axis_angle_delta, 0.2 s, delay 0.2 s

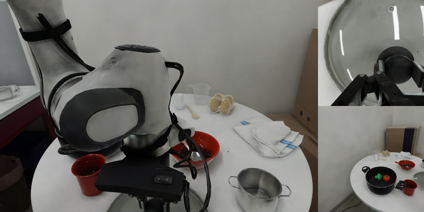R 394 -185 61, -2 -1 -100, -29 96 0, 44. Camera 148 -364 453, 77 47 -44, 49 -87 -7

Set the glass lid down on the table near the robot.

position: 0.7 -0.1 -0.8; rotation: 0.25 -0.80 0.54 1.8; gripper: 0.5
